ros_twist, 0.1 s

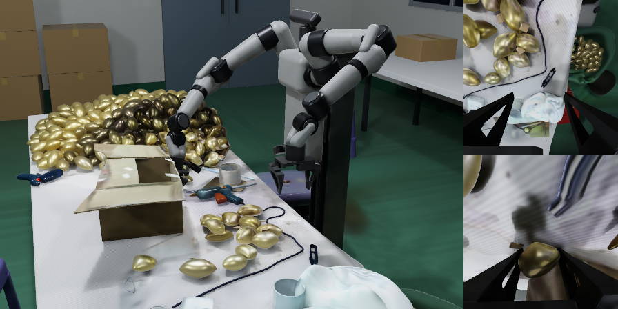R 502 -31 21, 24 2 -97, -32 95 -6, 60. L 247 458 195, 0 2 -100, -100 -1 0, 89. Camera 910 1764 828, -32 -88 -34, -94 34 0

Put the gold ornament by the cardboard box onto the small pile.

right_twist: {linear: {x: -0.044, y: 0.001, z: 0.049}, angular: {x: 0.05, y: 0.02, z: -0.01}}
right_gripper: {position: 0.053}
left_twist: {linear: {x: 0.000, y: 0.000, z: 0.000}, angular: {x: 0.00, y: 0.00, z: 0.00}}
left_gripper: {position: 0.089}
